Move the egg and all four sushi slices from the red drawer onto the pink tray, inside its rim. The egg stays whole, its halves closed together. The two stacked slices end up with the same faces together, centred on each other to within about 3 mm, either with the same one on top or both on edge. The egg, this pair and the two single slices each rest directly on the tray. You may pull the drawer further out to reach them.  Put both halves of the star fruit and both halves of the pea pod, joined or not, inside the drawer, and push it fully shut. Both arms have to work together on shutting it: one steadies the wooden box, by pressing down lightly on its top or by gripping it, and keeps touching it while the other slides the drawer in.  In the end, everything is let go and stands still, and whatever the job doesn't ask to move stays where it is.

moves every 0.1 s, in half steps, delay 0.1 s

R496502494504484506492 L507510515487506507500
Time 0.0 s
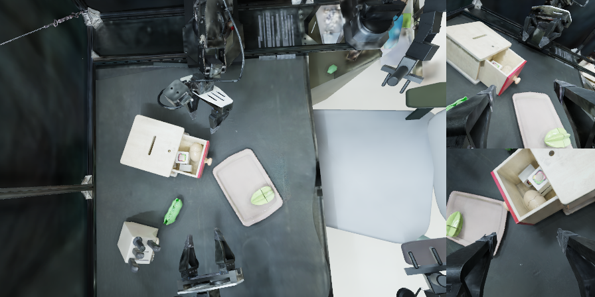C583 R492667286483574435430538561069 L494649219479523595586458529069

R493502487507466511492 L514520531475512516500
R485502479511452513478 L530530554460526529500
R484492475507462509482 L527514544473522520500
R482488465507448511490 L533520550464526526500
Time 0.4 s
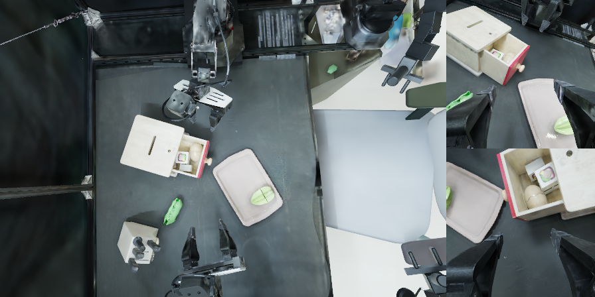C583 R492670285493578438413526542050 L497655224484538591592472528069

R481490461513426519500 L542530557454536533500
R475492454519410521500 L558540562445548540500
R473492454521408521500 L567540555445554540500
R475492456520408523500 L569538547446554534500
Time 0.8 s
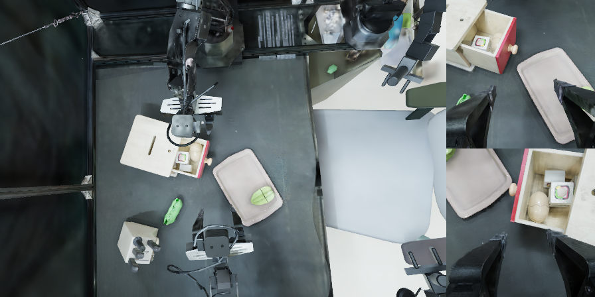C583 R489671280512586450401510494044 L504664232493563578600500510069

R475492456520406525500 L574536537446558532500
R473492458520404527500 L574532531448562531500
R469494460520404529500 L577530519448564529500
R471492460520404529500 L577528513448566527500
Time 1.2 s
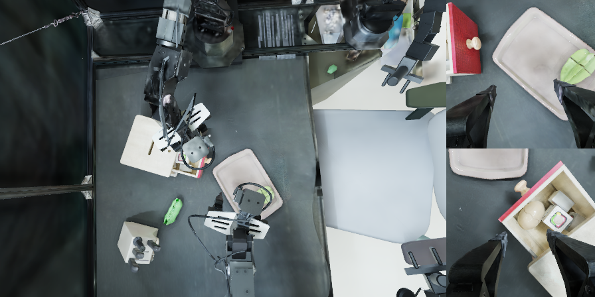C583 R485673274522594475422501437044 L515673238501586551594517469069

R476490464518414527500 L580520505450568523500
R484488467514424525500 L580516499451570521500
R490486475509446517500 L571508495457564515500
R489484479505464512500 L565504490461558511500
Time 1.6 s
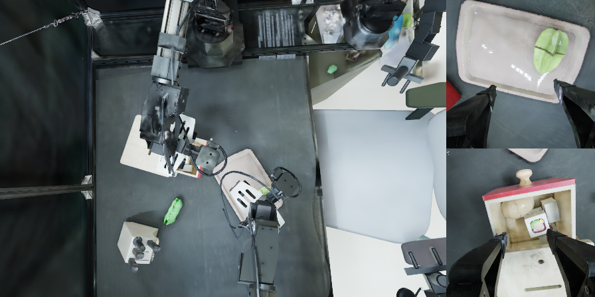C583 R481674269515599497464502407044 L528681237502598518568512428069

R493484487500484506500 L549494493474542506500
R499482490498494502500 L536488494482530503500
R501480492 L524482502494516500500
R501482492 L514480505500506498500
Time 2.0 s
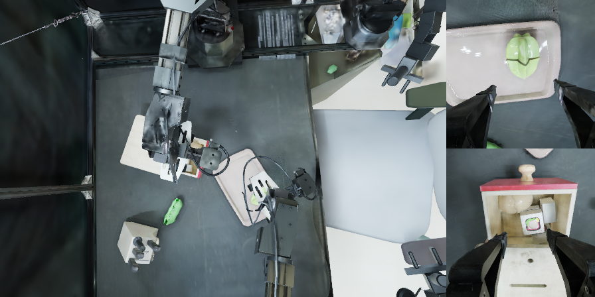C583 R480674268511599501475504403044 L535684235499600498548499412069

R501482492 L510478507
R501482492 L507478509
R502482494 L508478507
R502488496 L508478507
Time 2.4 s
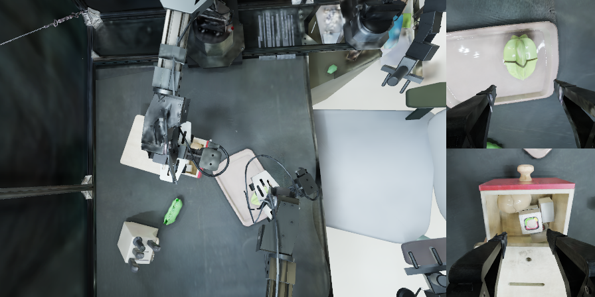C583 R480674268511599501475504403044 L536684235499600497547498412069

R502490498 L508480505
R502490498 L506482504
R502492498 L504484502
R500494500 L502488502
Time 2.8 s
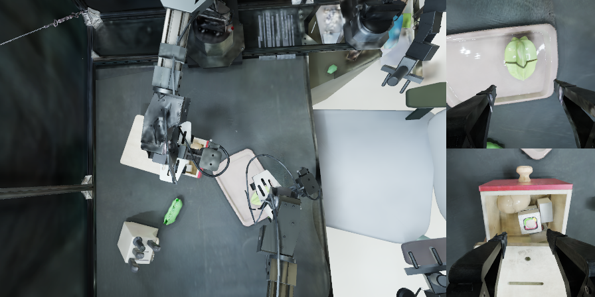C583 R480673267512599500475503403044 L536683235499600498546499411069

R500496500 L502494500
hold
hold
hold
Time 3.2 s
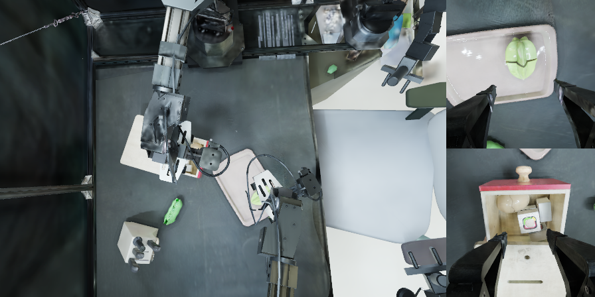C583 R480672267511599500475503403044 L537681236500600499546499411069

R514522495501502510500 L502518502500498500500
R531540490505504520500 L508540503500496500500
R535560492507502522500 L508558501
R528578498509500519500 L506576494494494502500
R524566500509500511500 L503578490494494502500
